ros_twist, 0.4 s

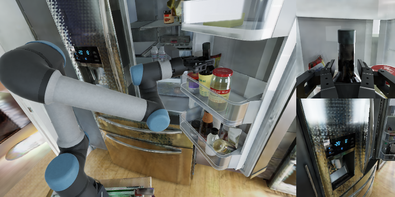R 441 -471 491, 53 -84 2, -85 -53 1, 42. Camera -158 -469 705, 76 34 -55, 34 -93 -11

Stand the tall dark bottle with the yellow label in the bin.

twist: {linear: {x: 0.004, y: -0.006, z: -0.034}, angular: {x: 0.17, y: 0.10, z: -0.05}}
gripper: {position: 0.056}
